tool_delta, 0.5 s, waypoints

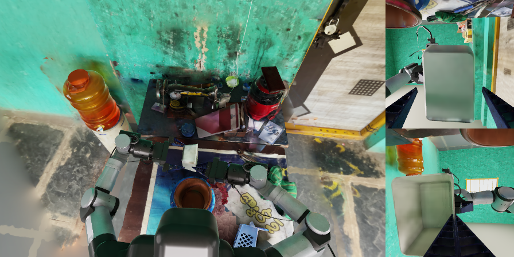R -8 1008 374, -93 26 26, -27 0 -96, 2. L -54 1004 424, 96 24 -12, 12 0 99, 103. Camera 1274, -1 87 50, 100 1 0

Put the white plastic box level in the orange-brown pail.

R498504493494507487498 L504488420488500497501
